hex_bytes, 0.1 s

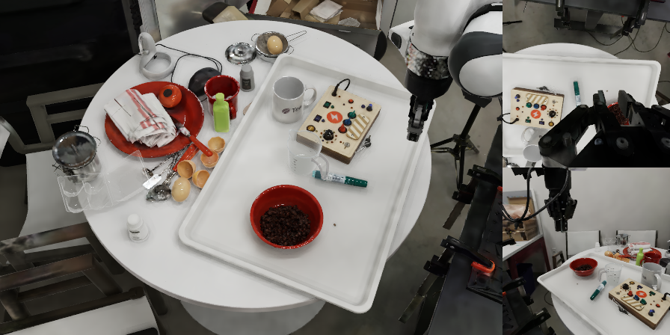R 301 826 658, 6 100 -7, -35 -5 -94, 22. Camera 1148, 0 82 57, 100 1 0

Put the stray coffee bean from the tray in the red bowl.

7A68198A18137E47B4BD7
